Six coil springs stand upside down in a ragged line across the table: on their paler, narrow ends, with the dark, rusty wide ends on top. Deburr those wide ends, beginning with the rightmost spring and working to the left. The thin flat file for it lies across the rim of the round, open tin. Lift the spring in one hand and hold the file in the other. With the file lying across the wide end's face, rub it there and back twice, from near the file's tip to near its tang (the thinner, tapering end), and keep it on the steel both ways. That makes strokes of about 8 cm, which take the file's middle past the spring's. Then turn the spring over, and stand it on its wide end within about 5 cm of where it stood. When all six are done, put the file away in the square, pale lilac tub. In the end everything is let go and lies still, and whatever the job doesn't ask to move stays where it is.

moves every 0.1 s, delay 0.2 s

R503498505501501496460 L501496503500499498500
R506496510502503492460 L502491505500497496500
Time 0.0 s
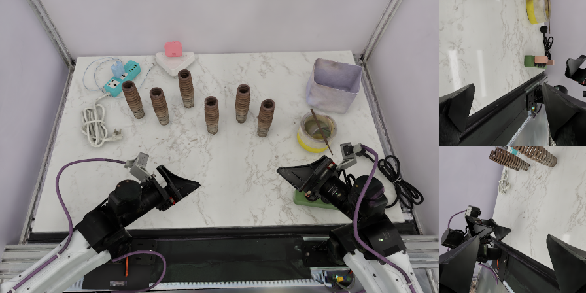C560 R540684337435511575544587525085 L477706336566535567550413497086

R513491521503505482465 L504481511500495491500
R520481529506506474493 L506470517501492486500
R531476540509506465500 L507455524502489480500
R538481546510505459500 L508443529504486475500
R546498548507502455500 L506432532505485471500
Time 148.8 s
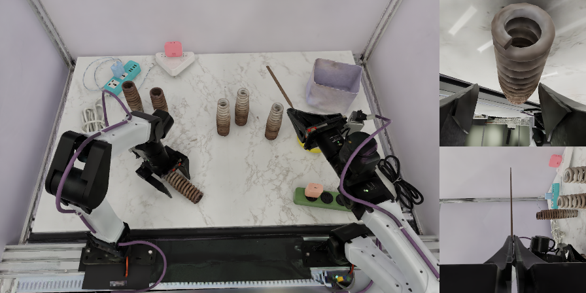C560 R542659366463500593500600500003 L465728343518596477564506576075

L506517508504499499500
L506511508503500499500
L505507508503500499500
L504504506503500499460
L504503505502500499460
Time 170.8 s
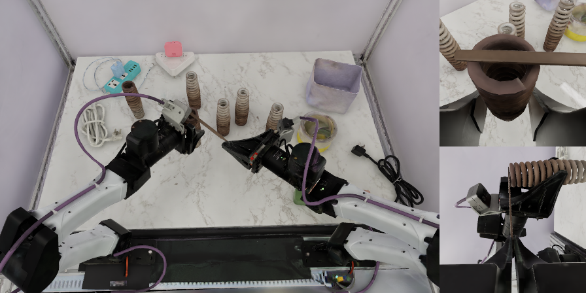C560 R502667348424500565501600501003 L482686374561520577578501438047

R565486528498522501499 L500514497496503506490
R571493529497524500499 L499516495495506509490
R559502523495520498499 L497523490495512518490
R546509518493515498499 L496527486494517526490
R523515510492507497499 L493529483495522533490
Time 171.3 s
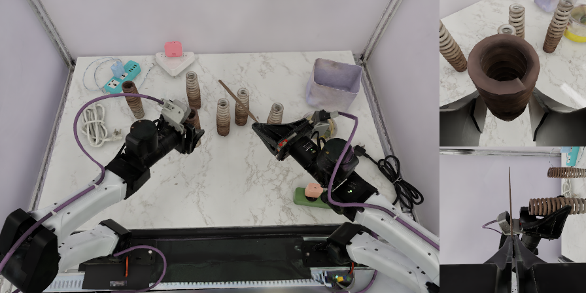C560 R522656355441493580497600507003 L482686373562522576577502437047

R510515505492502498499 L493528481495526536490
R501512501494499499499 L492533478494528538490
R499509500495499499499 L490539475492529540490
R500507500496499500499 L488542472491529541490
R501507500496499500499 L487542469491530542490
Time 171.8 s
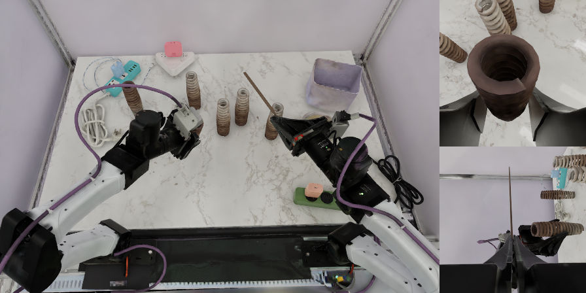C560 R531658359450496586500600504003 L480693370565545561558524422047

R501506500496499500499 L486540468491531542490
R501504501 L485539467492531542490
L481538469492529542490
L477537469492528543490
R500498500 L475535470492527544490
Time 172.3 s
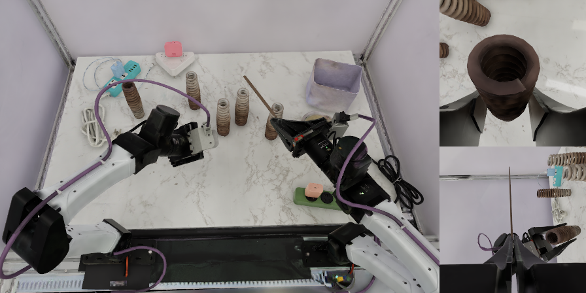C560 R531660359449500586500600500003 L479704363555574540518537409047

R500497500 L473533470492527544490
R500497500 L471532470491527545490
R500497500 L469531470491527545490
R500497500 L467530471491526546490
R500497500 L464528471491526547490
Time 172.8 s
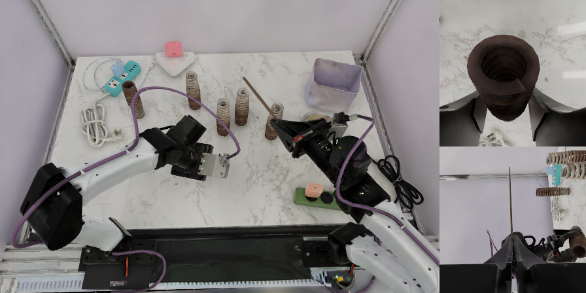C560 R531660359449501586500600499003 L477715356529593525474532409047

R500497500 L464522474492522542490
R500497500 L464516477493519538490
R499497500 L466507483494513529490
R499497500 L468501486494508523490
R500497500 L469499488494505519490
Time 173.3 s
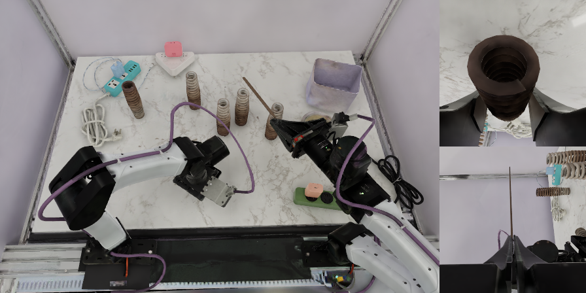C560 R531660359449501586500600499003 L474725350500598519443515419047

R500497500 L470498488493503518490
R500497500 L471499488493503517490
R500497500 L471499487493503517490
R500497500 L472500486493503516490
R500497500 L474500485493502514490
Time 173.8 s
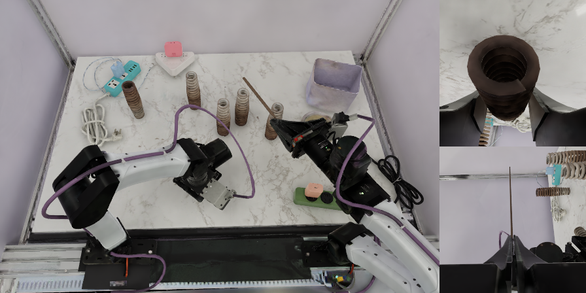C560 R531660359449501586500600499003 L474725350496598520439514422047

L477499486493501512490
L481499488494500509490
L485499489495500507490
L488499491496500505490
L492500493497500504490
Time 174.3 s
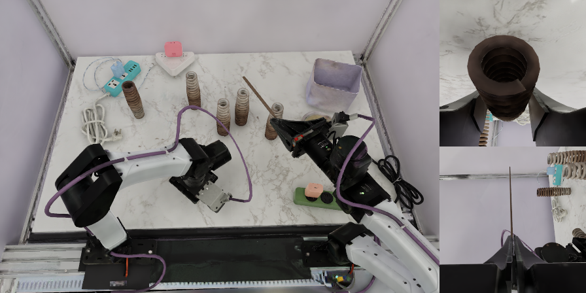C560 R531660359449500586500600500003 L469725349488598517437506423047

L495500496498499502490
L497500498
hold
hold
hold
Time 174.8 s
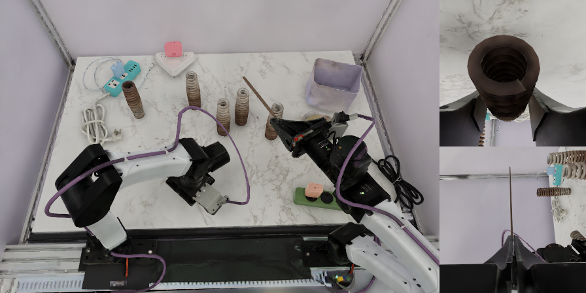C560 R531660359449500586500600500003 L466725347483598514437500423047

hold
L501502500
L501505500
L501511499
L501518499
L501525498
L498530496499500501490
L498528496
L499524496
L500516497
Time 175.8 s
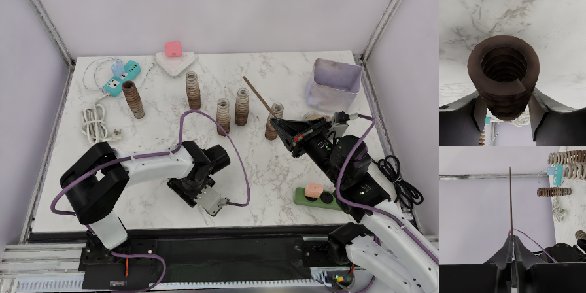C560 R531659359449500586500600500003 L467730347483598514437500423047

L500511497
L499508497499499500529
L498508496499499500529
L497507496499499500528
L498508495
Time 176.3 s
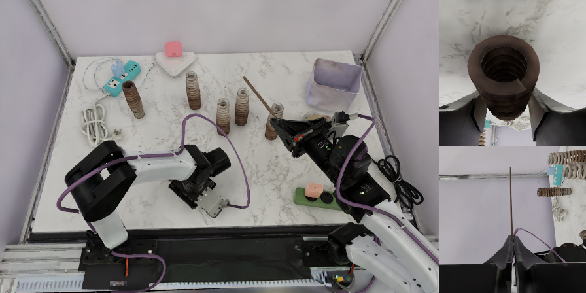C560 R531659359449500586500600500003 L467733347483598515436501423060

L498508495
L497507495
L499505496
L500491497
L501478499
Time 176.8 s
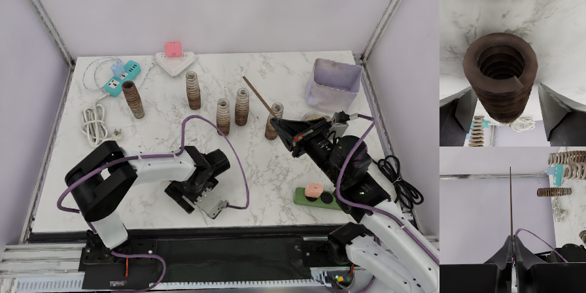C560 R531659359449500586500600500003 L466734347483597515437501422075

L501464500500492499500
L503450502501483497500
L503454502502464493500
L499465499501449491500
L494478495500437490500
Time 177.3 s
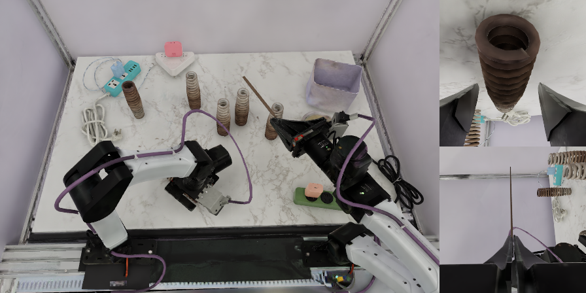C560 R531659359449500586500600500003 L468727347482597514443501418075

L493485494499430489500
L497488493499427488500
L500489493499426487500
L503489495498425488500
L504489497498425488500
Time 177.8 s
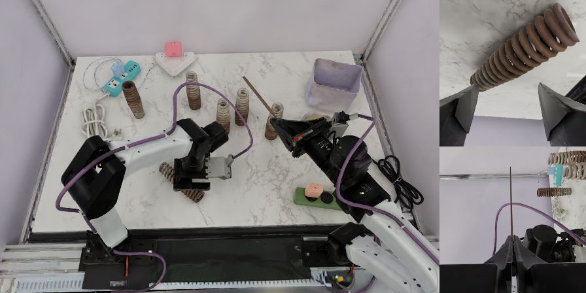C560 R531659359449500586500600500003 L466721348487599506512507401075

L504490500496425491500
L503492501494425492500
L502493504492425494500
L502495505490425495500
L501496506488426496500
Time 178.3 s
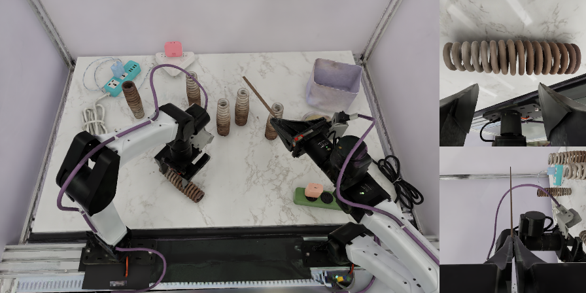C560 R531659359449500586500600500003 L464720347496600496585501447075

L501496507487426496500
L500497506487426497500
L499498505485426497500
L500499502487437497500
L502497504490448497500
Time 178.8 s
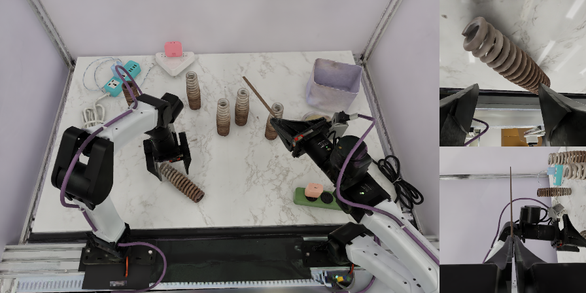C560 R531659359449500586500600500003 L462721351508599485594497533075

L505493505496467497500
L506491505499480496500
L504490505501489496500
L503491503502494496500
L501492502502496497500
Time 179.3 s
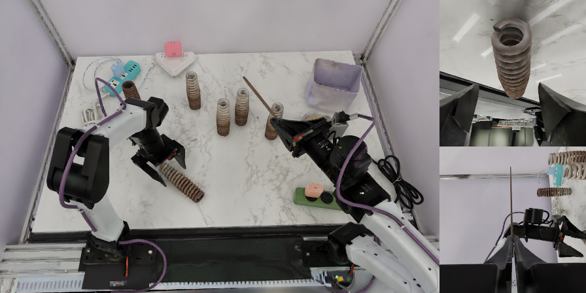C560 R531659359449500586500600500003 L461723350516597480568504573075

L501492502502497497500
L500492502502498498500
L500495501
hold
hold
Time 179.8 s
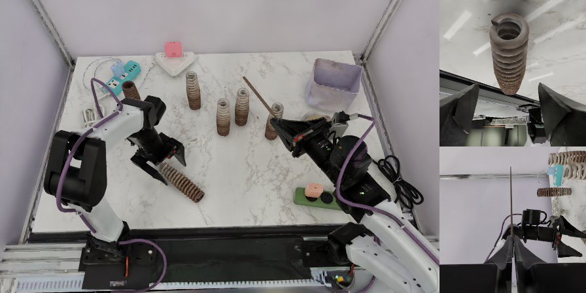C560 R531659359449500586500600500003 L462721351519596482564501577075

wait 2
L502503497
L505506495
L512514490499502500500
L518521487
L521525488
L520527491
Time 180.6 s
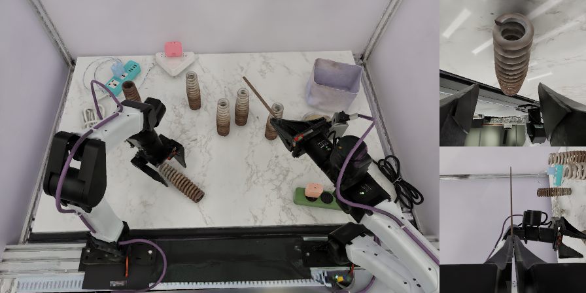C560 R531659359449500586500600500003 L463722349519596481563502577075

L515527497
L510527501
L507524503
L505521503
L505515502
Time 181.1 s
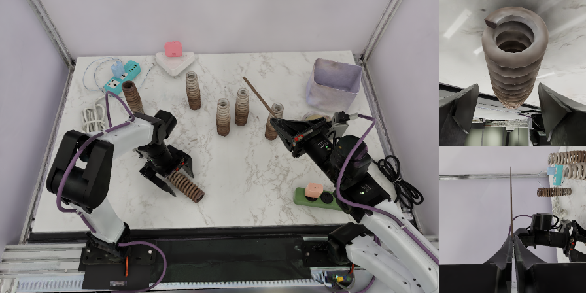C560 R531659359449500586500600500003 L467730346520596481564502577075

L504510501
L503508500500502500460
L503507498499502501460
L503507497499502501460
L502507497499502501460
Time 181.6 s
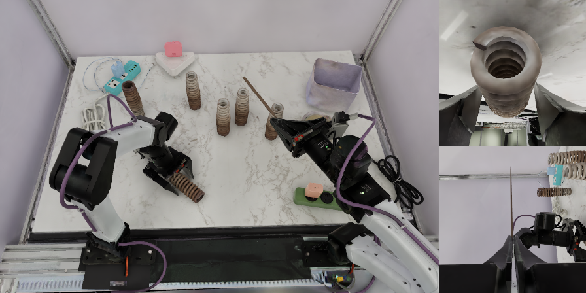C560 R531659359449500586500600500003 L468733347520596483563500577056

L502507497499502501460
L501507497499502501460
L500507497
L499507497
L500497497
